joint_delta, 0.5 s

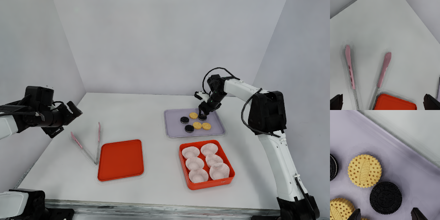R joints 16 145 132 -58 -8 -23, 536 -219 49, 25 22 -94, 64 -77 -1, 60. L joints -5 62 46 -30 -2 -46, 314 389 182, 69 0 -72, 49 -73 47, 96. Camera -167 -9 655, 76 1 -64, 3 -100 1

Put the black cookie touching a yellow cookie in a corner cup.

R501505439574497503499
